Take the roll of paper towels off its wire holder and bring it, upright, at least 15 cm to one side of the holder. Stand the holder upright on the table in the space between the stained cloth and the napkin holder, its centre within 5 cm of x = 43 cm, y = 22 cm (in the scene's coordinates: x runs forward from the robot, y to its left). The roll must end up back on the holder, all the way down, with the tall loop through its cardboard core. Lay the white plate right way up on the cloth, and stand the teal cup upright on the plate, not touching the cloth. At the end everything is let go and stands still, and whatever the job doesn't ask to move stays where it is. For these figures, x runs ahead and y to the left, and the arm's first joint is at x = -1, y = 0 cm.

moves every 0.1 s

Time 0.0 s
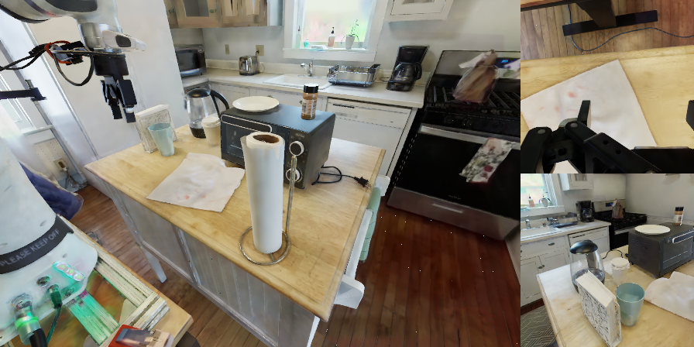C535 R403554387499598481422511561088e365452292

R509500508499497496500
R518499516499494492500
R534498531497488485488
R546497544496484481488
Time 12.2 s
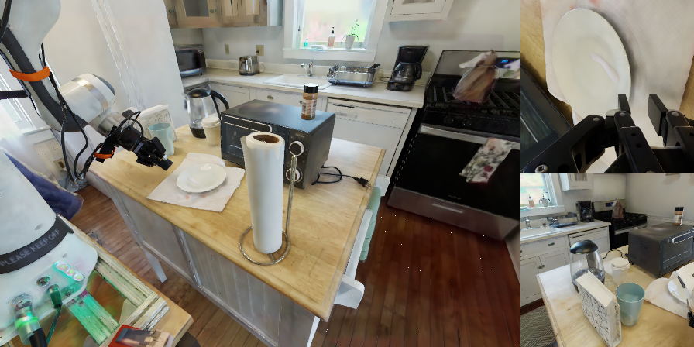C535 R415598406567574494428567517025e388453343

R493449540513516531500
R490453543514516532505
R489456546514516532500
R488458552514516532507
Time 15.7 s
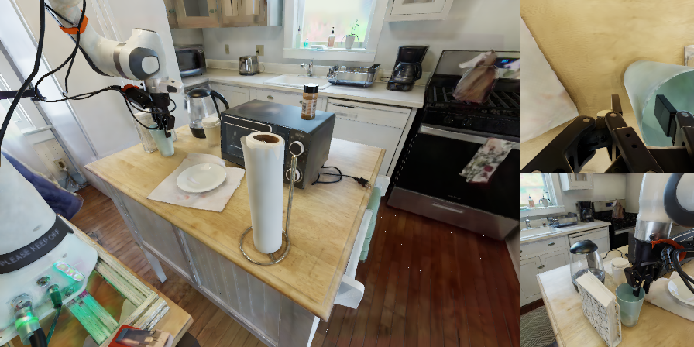C535 R400587445487599506423487562032e395455345

R502501501502502497463
R502501501502502497473
R501501500501502497483
R500501499501502498494
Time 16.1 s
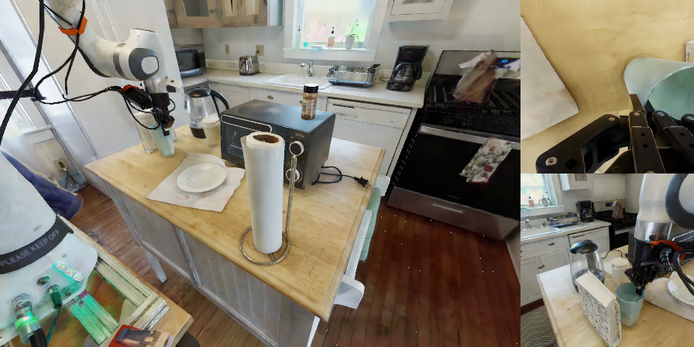C535 R400587446489599507423487563004e395455345

R500493498
R501485497
R501473497
R500463497
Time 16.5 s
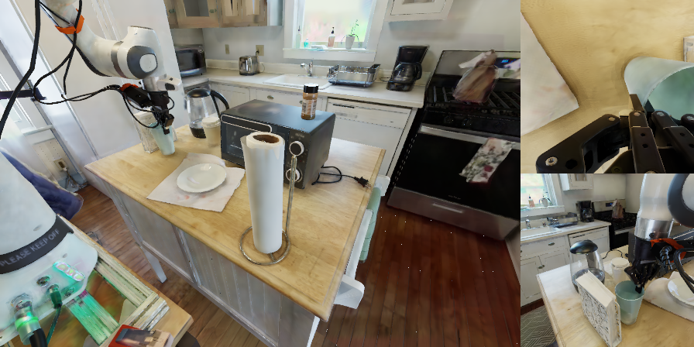C535 R401584447491599509424487564004e394454344

R499463496
R497465495
R496475496498498502497
R495484497498498502497
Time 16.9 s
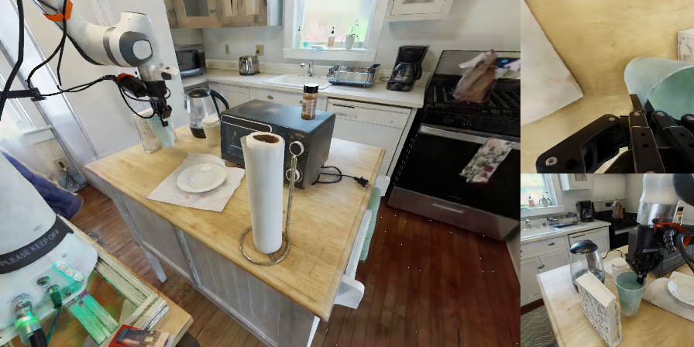C535 R401577446493599510425489565004e390452339

R494490498498497503497
R494493499498497503497
R494494499498498503497
R494494499498498503497
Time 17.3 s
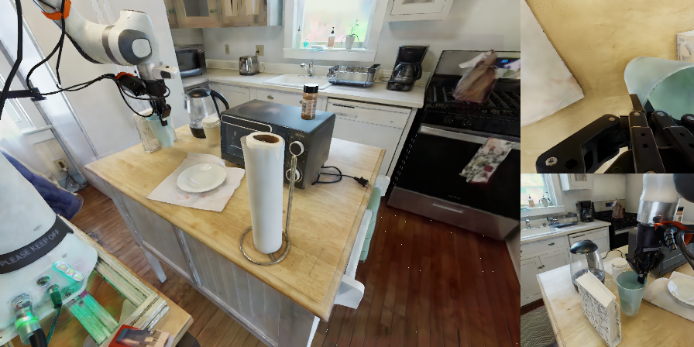C535 R401576445493599509425489565004e389452339

R495494500499498503497
R498495500
R501497500
R502499499
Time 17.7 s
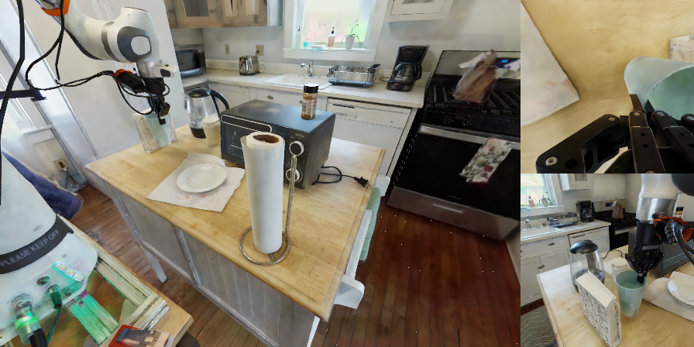C535 R400575446490599508424488564004e389451338

R502500499
hold
hold
hold
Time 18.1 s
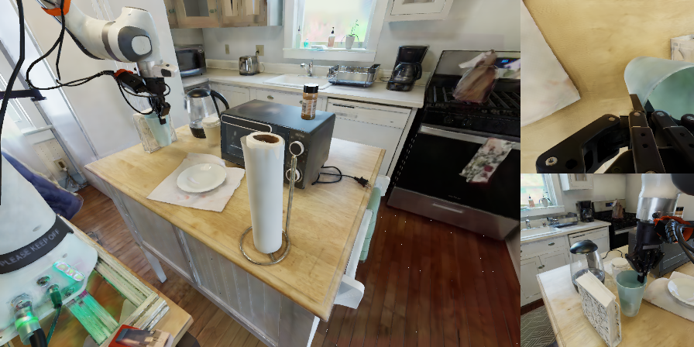C535 R400575446490599508424488564004e389451338

hold
R508500490500503500497
R517500480500507500497
R532500462500513499497
R544499447500517499497
